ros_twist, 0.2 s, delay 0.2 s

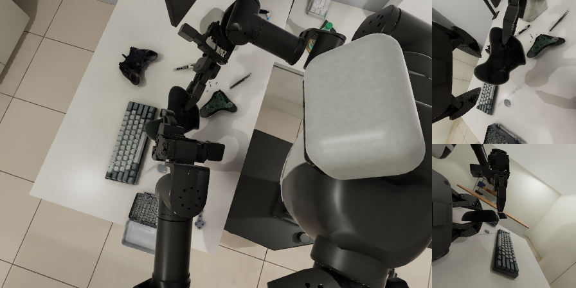R 417 -74 163, 11 98 -16, 53 -19 -82, 29. L 460 36 181, 53 -19 -83, -13 94 -31, 87. Camera 222 149 940, 8 -19 -98, -93 -38 0

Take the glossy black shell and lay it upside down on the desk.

right_twist: {linear: {x: -0.013, y: 0.012, z: -0.009}, angular: {x: -0.20, y: -0.59, z: 0.08}}
right_gripper: {position: 0.000}
left_twist: {linear: {x: -0.072, y: 0.053, z: -0.010}, angular: {x: 0.08, y: 0.06, z: -0.88}}
left_gripper: {position: 0.086}
